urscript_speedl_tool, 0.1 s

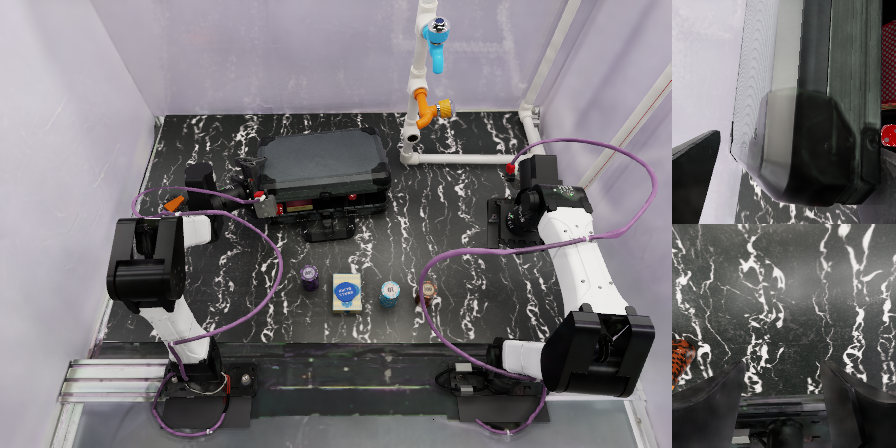R 342 814 419, 3 94 33, 100 0 -8, 57. L -182 836 623, 79 23 57, 15 83 -53, 91. Camera 954, -2 86 51, 100 2 0

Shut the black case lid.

speedl(in_tool([0.000, 0.000, 0.000, 0.00, 0.00, 0.00]), a=5) # right
rq_move(92) # right
speedl(in_tool([-0.025, 0.023, -0.025, 0.00, 0.00, 0.00]), a=5) # left
rq_move(1) # left
